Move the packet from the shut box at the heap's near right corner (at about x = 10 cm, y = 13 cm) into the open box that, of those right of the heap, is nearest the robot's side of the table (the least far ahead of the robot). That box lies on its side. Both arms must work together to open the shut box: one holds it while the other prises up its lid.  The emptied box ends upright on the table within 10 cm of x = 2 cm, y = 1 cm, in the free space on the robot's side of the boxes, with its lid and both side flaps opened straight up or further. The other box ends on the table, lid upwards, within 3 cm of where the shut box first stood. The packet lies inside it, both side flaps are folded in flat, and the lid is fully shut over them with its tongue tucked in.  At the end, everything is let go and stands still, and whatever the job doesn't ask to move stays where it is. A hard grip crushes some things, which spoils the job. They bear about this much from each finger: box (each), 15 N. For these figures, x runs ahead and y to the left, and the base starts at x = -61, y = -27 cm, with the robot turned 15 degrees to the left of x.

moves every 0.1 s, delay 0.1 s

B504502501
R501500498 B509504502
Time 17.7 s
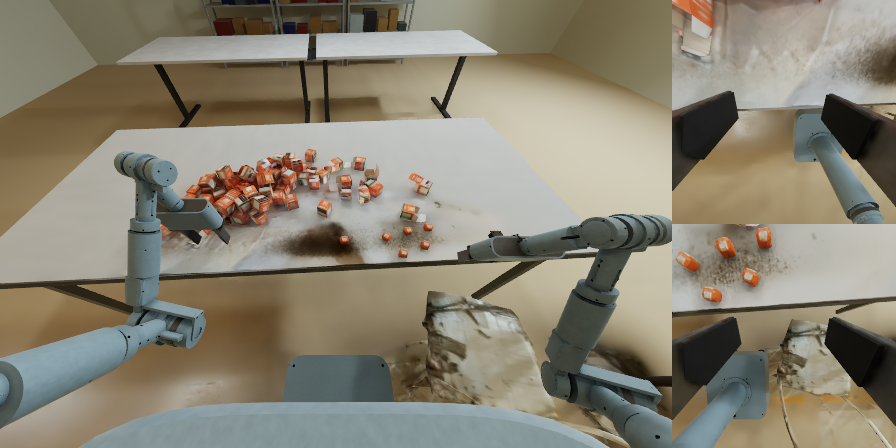C553 R602644326499593537600502498088e619642250 L397645342501600507600499500087e390630277 E500553

R501500498 B513506502
B517508502
B518509503
B518509503
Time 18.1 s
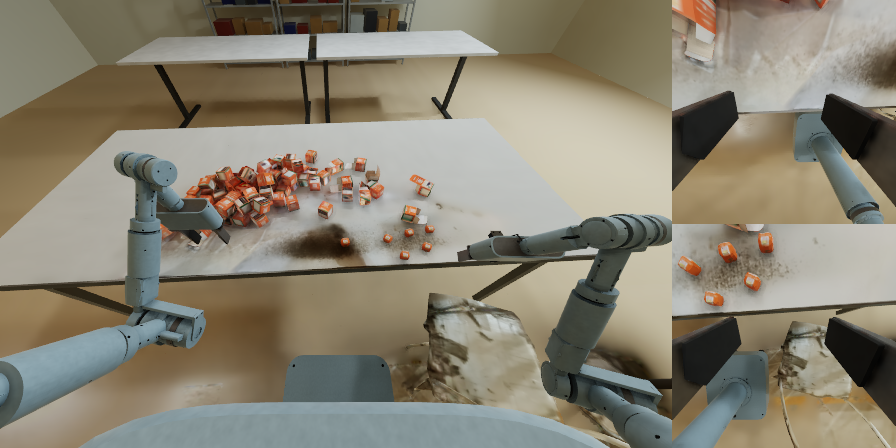C553 R606643328499593537600502499088e623641253 L400644343501600507600499501087e394629278 E500553

B518509503
B517509503
B517509504
B517509504
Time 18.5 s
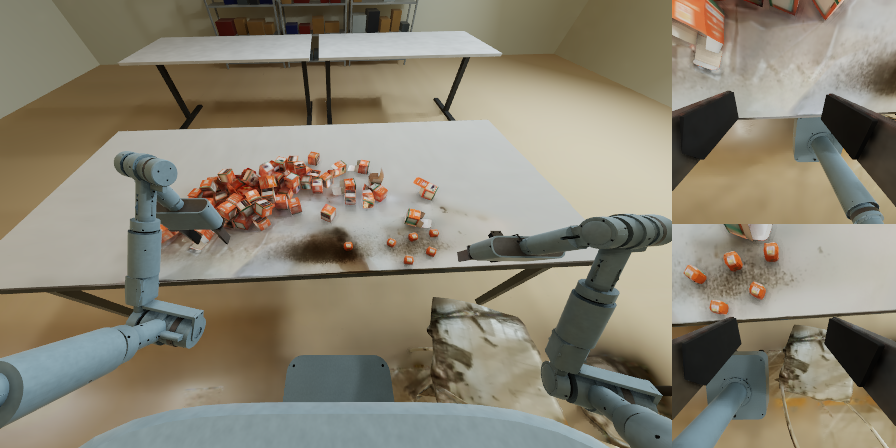C553 R603642326499593537600502497088e620640251 L398643344501600507600499500087e391628279 E500553

B517509503
B518509503
B518509503
B518509503
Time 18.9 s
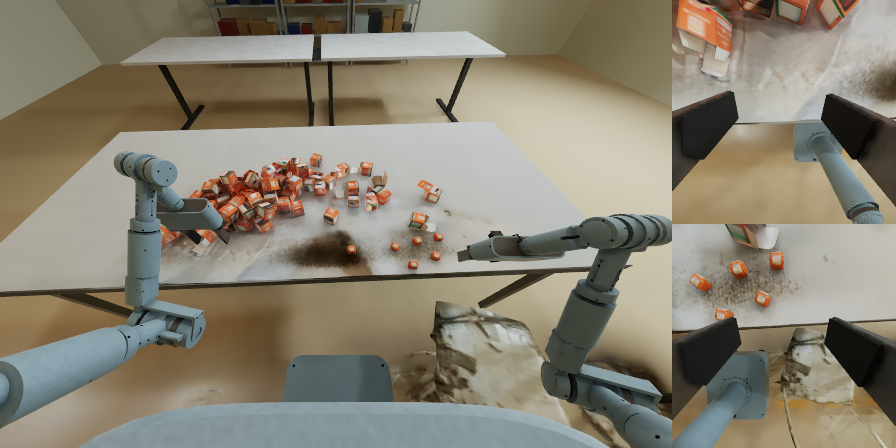C553 R604645327499593537600502499088e622643252 L399646342501600507600499501087e392631277 E500553

B518509503
B517509504
B517509504
B517509503
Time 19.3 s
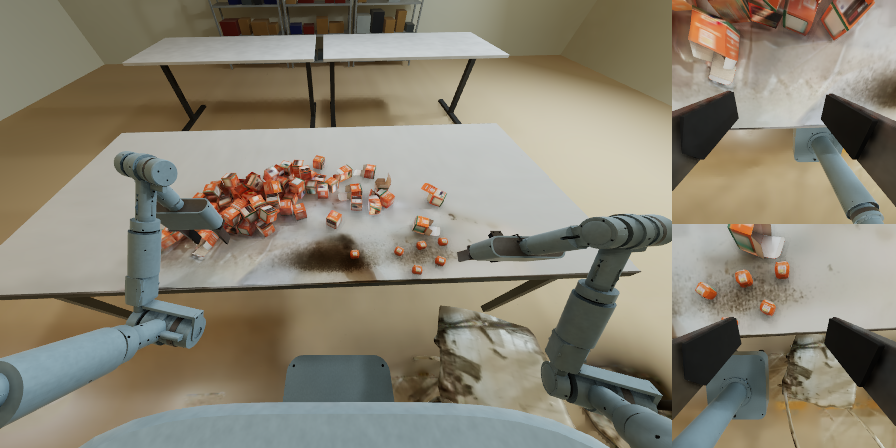C553 R604646325499593537600502497088e620644250 L399647343501600507600499500087e392632278 E500553

B517509503
B518509503
B518509503
B518509503
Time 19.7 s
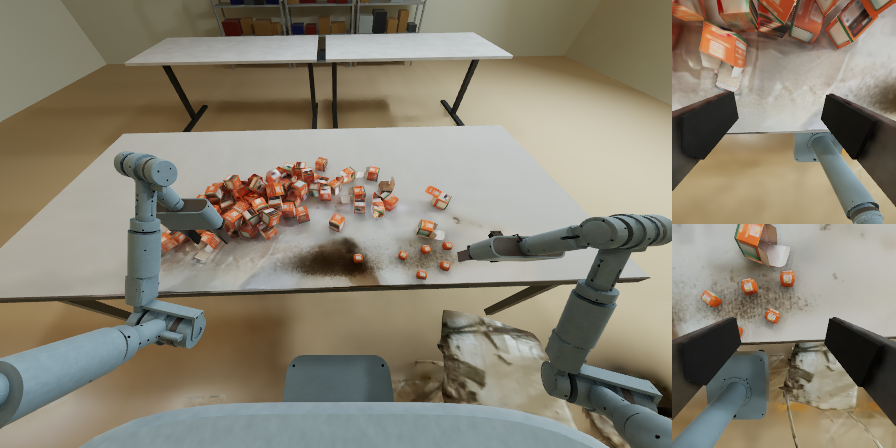C553 R603643325499593537600502497088e620641249 L398644343501600507600499499087e391629278 E500553

B518509504
B517509504
B517509503
B517509503
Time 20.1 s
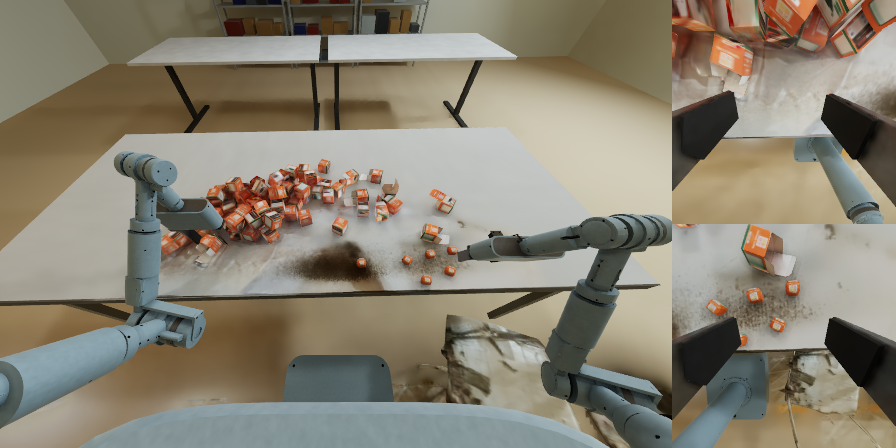C552 R606642326499593537600502497088e622640250 L401643345501600507600499499087e393628280 E500553

B518509503
B518509503
B518509503
B518509503
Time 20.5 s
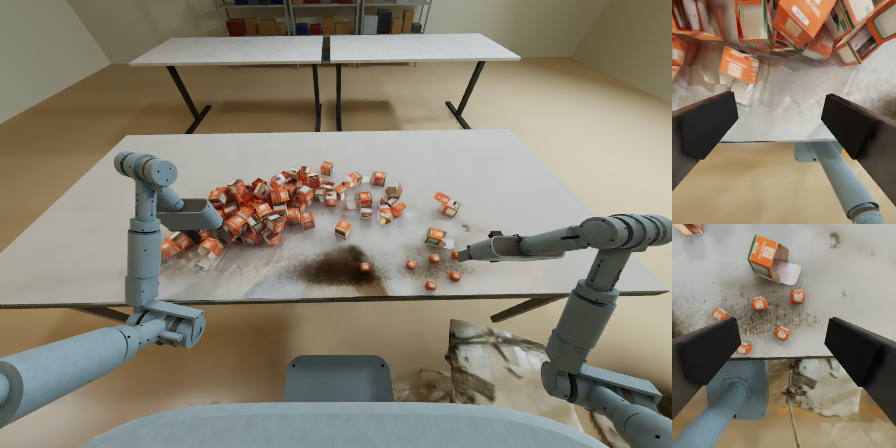C553 R605643329499593537600502497088e621641253 L400644348501600507600499499087e392629284 E500553

B517509503
B517509504
B517509504
B518509503
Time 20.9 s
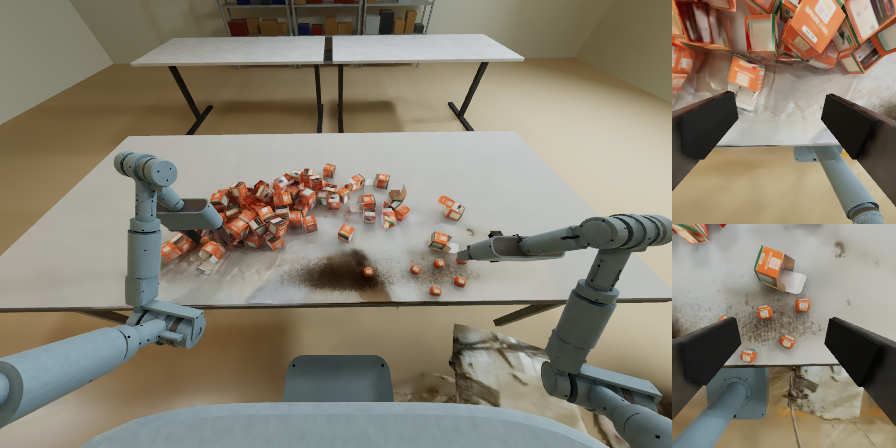C553 R600647327499593537600502497088e616645251 L395648345501600507600499499087e388633281 E500553

B518509503
B518509503
B518509503
B517509503
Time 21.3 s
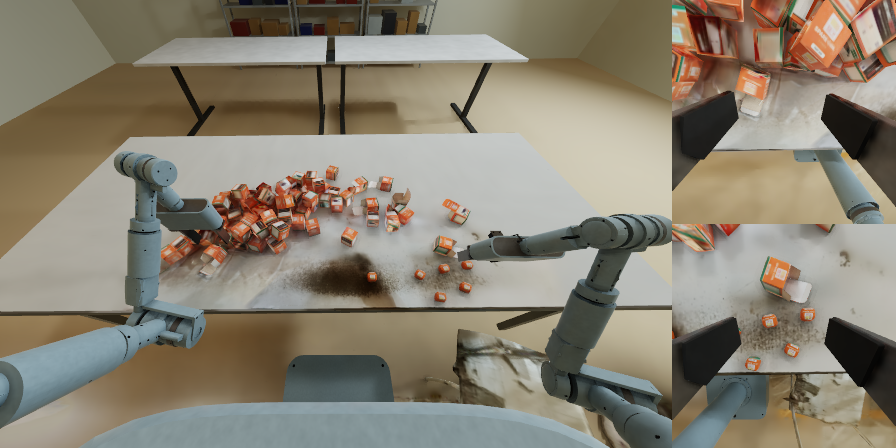C553 R602642325499593537600502497088e618639249 L397642343501600507600499500087e390628278 E500553

B517509504
B517509504
B518509503
B518509503
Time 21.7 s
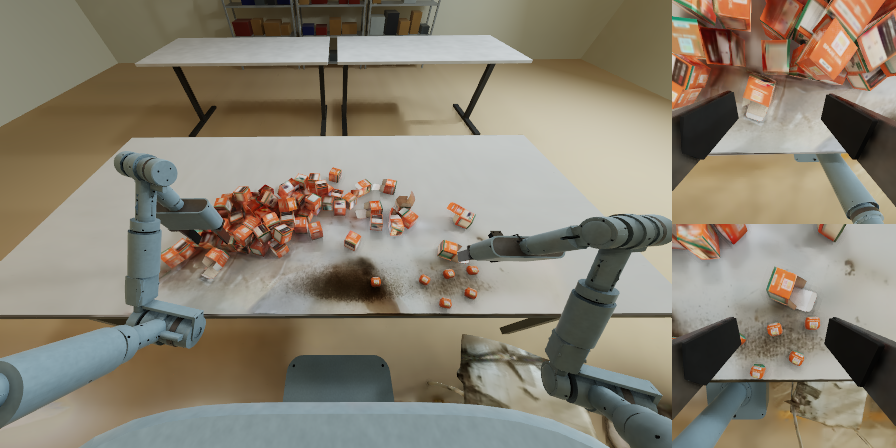C553 R604641328499593537600502499088e621639252 L398642343501600507600499501087e392628278 E500553

B518509503
B518509503
B518509504
B517509503
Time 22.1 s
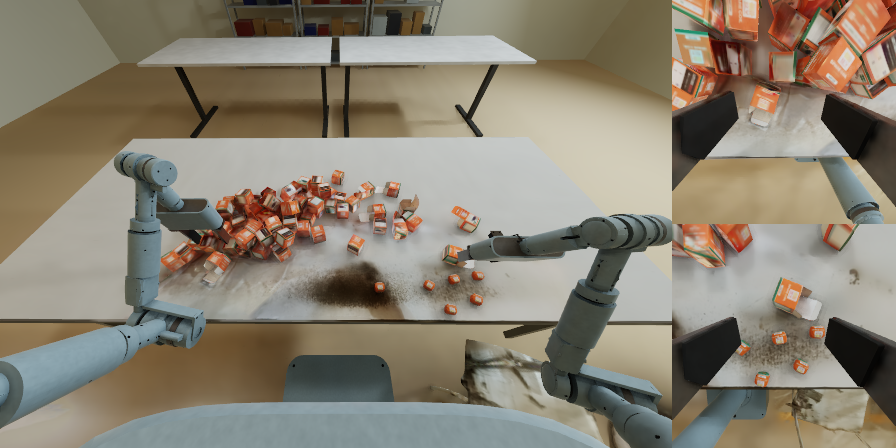C553 R603642327499593537600502498088e621640251 L398643342501600507600499500087e391629278 E500553

B517509503
B517509503
B518508503
B518509503
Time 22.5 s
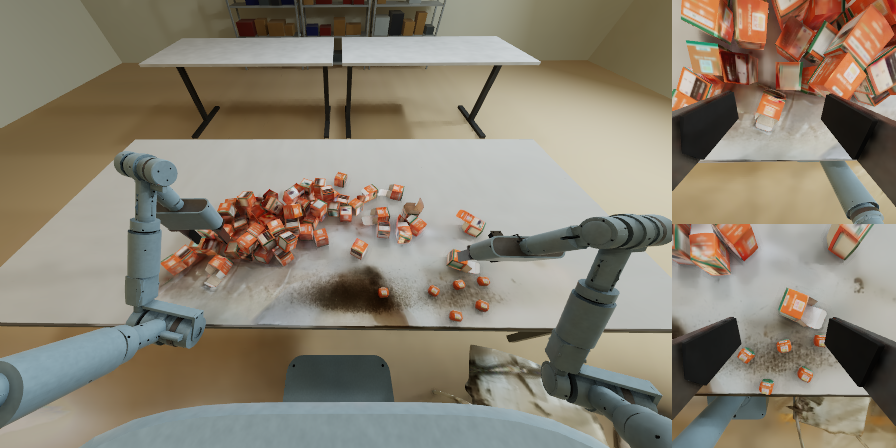C553 R603644323499593537600502497088e619642247 L398645342501600507600499499087e391630278 E500553

B518509504
B518509504
B518509503
B517509503
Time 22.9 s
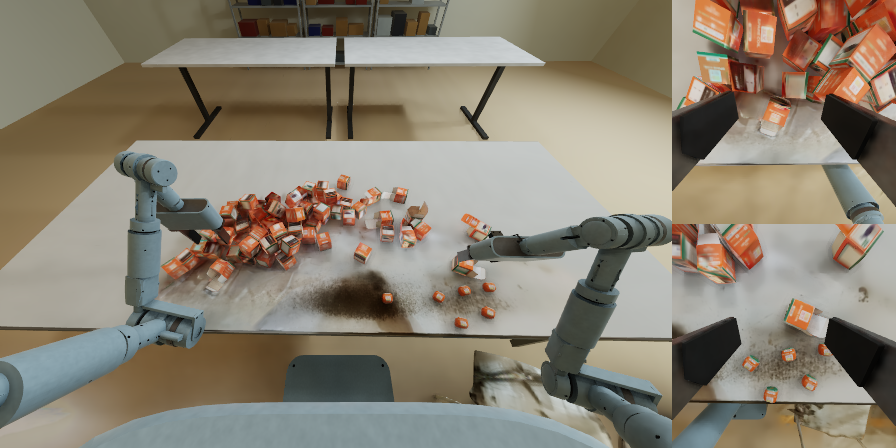C552 R605642325499593537600502496088e621640249 L400643345501600507600499498087e392628281 E500553

B517509503
B517509503
B518509503
B518509504
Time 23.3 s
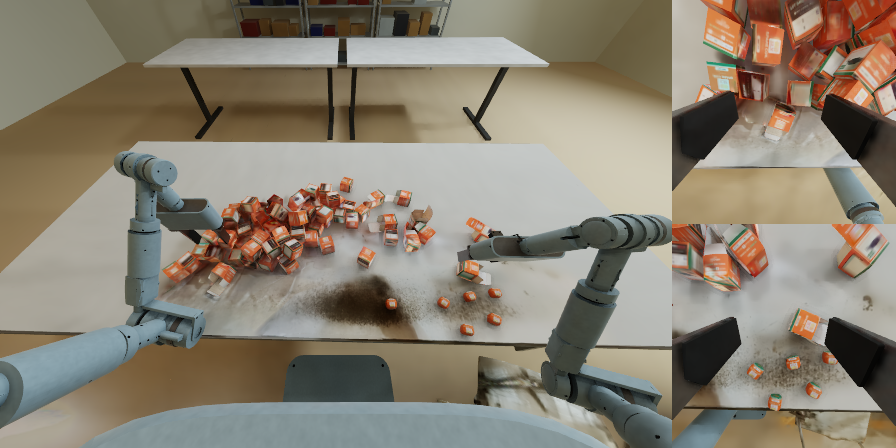C553 R602647329499593537600502497088e619644254 L397647347501600507600499500087e390633282 E500553

B513506503
B509504502
B505502501
hold
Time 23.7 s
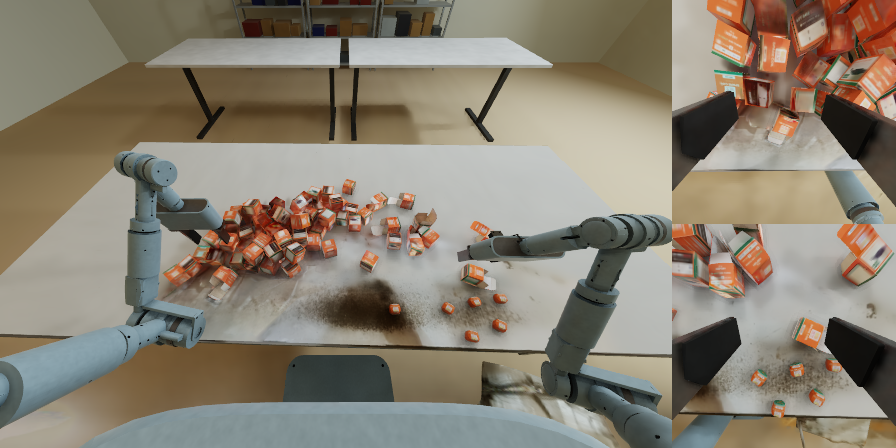C553 R602643325499593537600502498088e618640250 L396643343501600507600499500087e389629278 E500553

hold
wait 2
R490501504502495501495 L506492497
R480502508504491502495 L512484495
R464504514506483505495 L524474493501504499495
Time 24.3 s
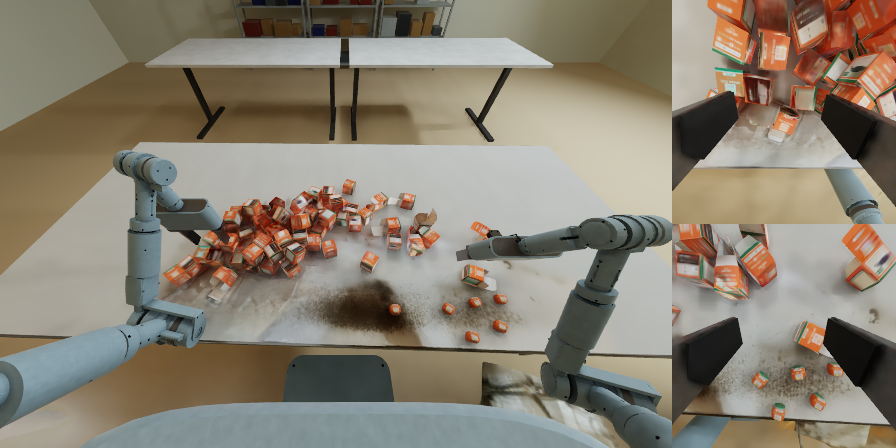C553 R599643327496592539600503502084e618641249 L397642341501600506600499500087e391628279 E500553

R450506519509477506495 L533468491502507498495
R447507519509476506495 L542478495505519496495
R446507519509475506495 L549490497507530494495
R447506520509476507495 L550497496507534493495
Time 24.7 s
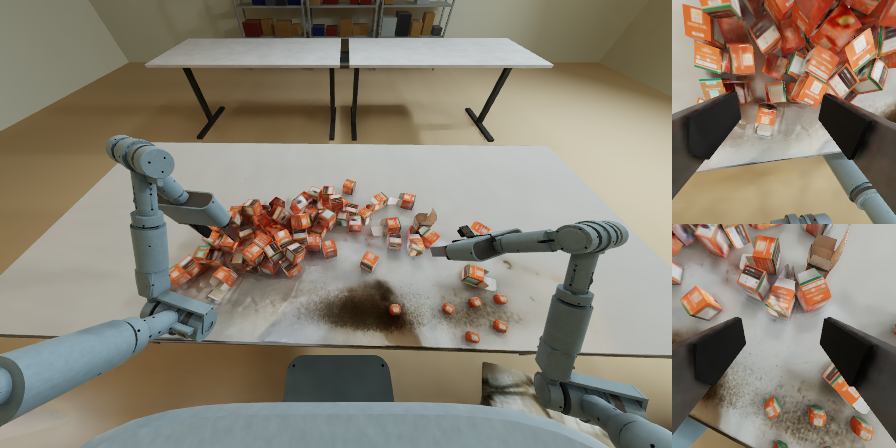C553 R578644335474585546592508537077e613643245 L413631339507599510597495478081e397626283 E500553

R447507519509476507495 L550500497507536492495
R446506520509475506495 L550500496507536492495
R446506519509475506495e494498512 L550500496507536493495
R444505521510474507495 L550500496507536493495
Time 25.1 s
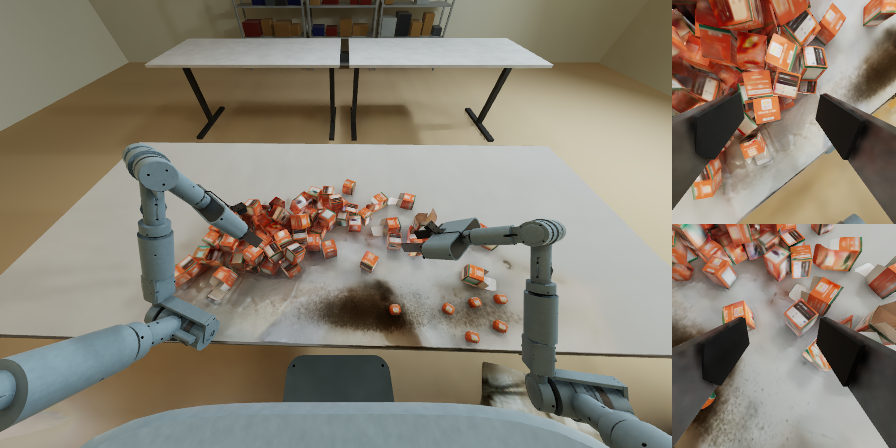C553 R555647344448574542570508571070e609644246 L435631338526596513570491429075e399627281 E500553

R443507522510473507500 L549500496507536493500
R446509519508474506500 L548500496507536493500
R451511515505474505500 L548500496507535492500
R456515512502472503500 L536500498505526494500
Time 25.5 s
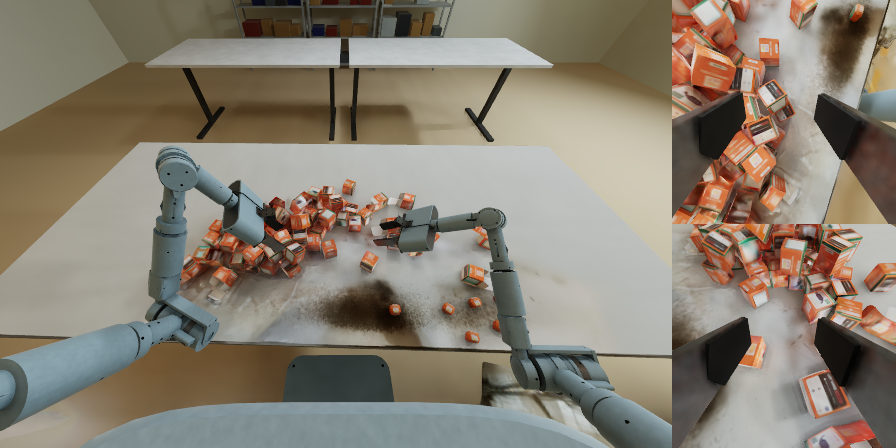C553 R531651353427563526535502594066e604640258 L458631336542591504519496402071e400627283 E500553

R459519510500470501500 L523500498503517497500
R460519510500471501500 L511499499502508499500
R461519509500471501500 L502500500
R471513507500478501500
